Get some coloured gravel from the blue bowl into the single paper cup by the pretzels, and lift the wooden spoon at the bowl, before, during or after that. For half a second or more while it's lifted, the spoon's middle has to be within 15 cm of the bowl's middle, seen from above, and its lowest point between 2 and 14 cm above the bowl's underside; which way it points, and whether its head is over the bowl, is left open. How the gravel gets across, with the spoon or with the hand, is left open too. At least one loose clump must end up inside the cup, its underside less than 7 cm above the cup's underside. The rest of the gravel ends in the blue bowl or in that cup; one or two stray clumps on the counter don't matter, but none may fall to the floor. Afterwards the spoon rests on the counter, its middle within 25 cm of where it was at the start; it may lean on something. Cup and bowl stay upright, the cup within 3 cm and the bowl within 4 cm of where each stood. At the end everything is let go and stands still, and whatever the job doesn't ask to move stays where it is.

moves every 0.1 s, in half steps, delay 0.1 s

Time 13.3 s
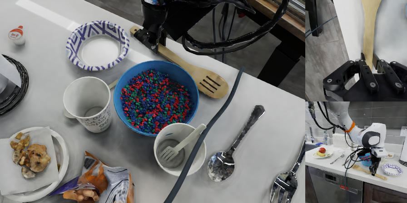C563 R502643359501600500431500428024e595514397

R493510496499502501522
R493506496499502501522
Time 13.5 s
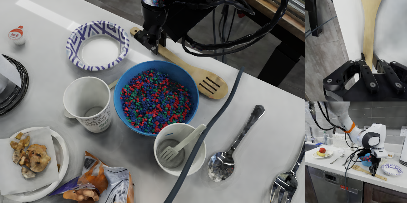C563 R502644359501600500431500428024e595514397

R493506496499502501522
R491506497500500503513
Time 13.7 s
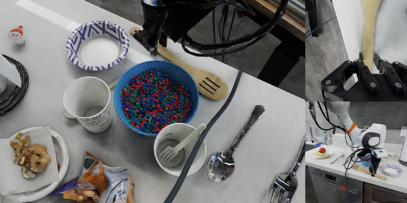C563 R502644359501600499430500428036e595514397

R493506499
R494506500
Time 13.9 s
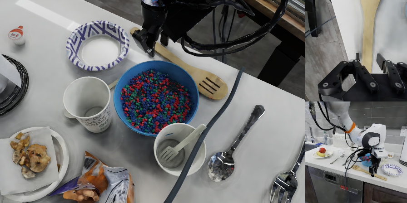C563 R502644359500600499430499428045e595514397

R496504499
hold
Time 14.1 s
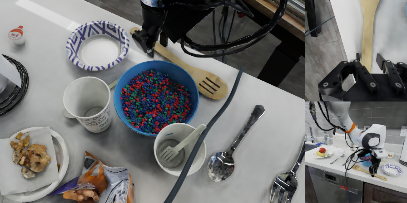C563 R501644359500600499430499428044e594514397

hold
hold
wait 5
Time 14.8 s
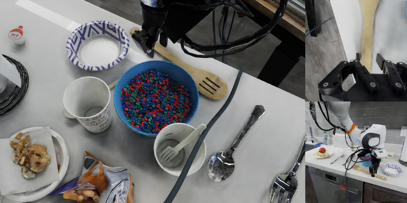C563 R501644359500600499430499428045e594514397

hold
hold
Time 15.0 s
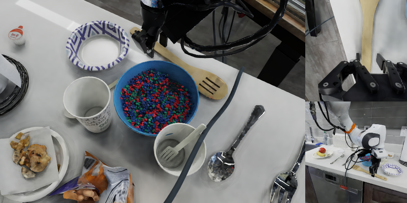C563 R501644359499600499431499428045e594514397

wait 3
R501484501
R503466500
R503434503501492501500
R506406503501482504500
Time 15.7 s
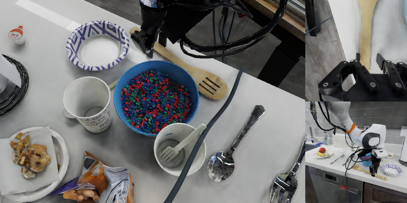C563 R500643358498600499431498428045e595514397

R510384504500468508500
R517370506500458511500
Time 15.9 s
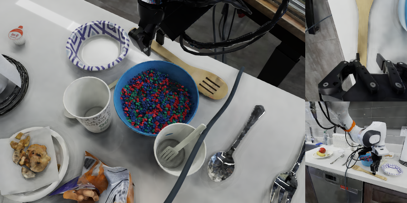C563 R499639357497600499433497425045e596513397

R521370496501452513500
R527378484501448513500
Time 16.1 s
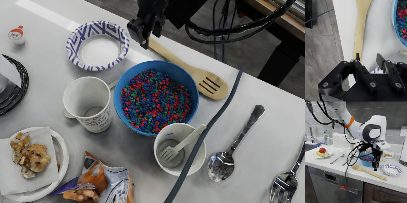C563 R497629356492600498443494418045e600510399

R529398462501448513495
R528416446501446513495
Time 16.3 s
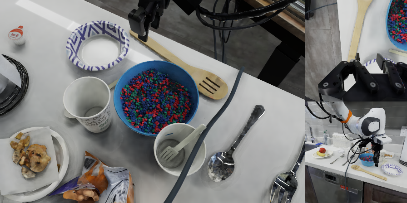C563 R496621353488599497454491411044e604508400

R525440432501446513495
R517458424500446514500
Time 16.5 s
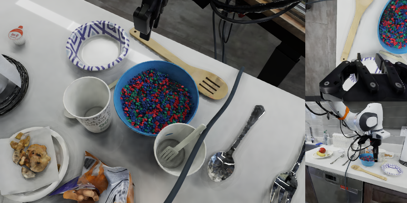C563 R497617349486599496463491408039e606507400

R510472445500460511500
R501480442501460513500
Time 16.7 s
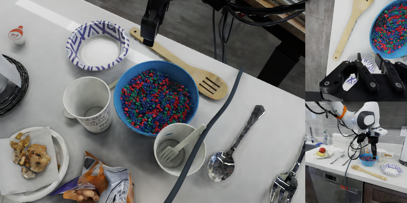C563 R498615342483598493477489403039e607507400

R494484435500458514500
R493488448500466511500
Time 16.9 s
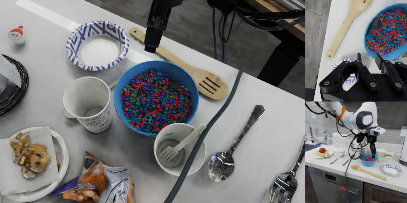C563 R498614338480598491486489402039e607507399

R493492436500464511500
R487492428500458514500
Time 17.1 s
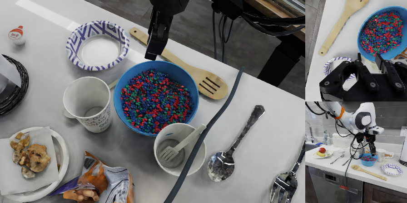C563 R498614333479597490494488401039e606508398

R488492444500466511500
R488492435500462514495
